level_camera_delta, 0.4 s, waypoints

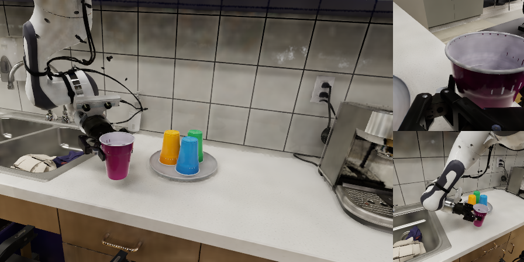R -201 241 501, 71 29 -64, -67 1 -74, 76. Camera 476, 3 29 96, 100 -9 0

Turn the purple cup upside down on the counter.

R519499507501498505500
